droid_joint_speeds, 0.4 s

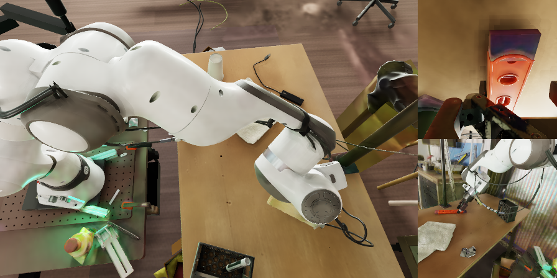R joints -1 40 -11 -93 57 130 -105, 735 -25 25, 28 50 -82, -85 52 3, 74. Camera 432 -267 724, 3 47 -88, 100 -6 0

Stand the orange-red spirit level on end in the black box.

[-0.01, 0.00, 0.00, 0.00, 0.00, -0.01, 0.01, 0.61]
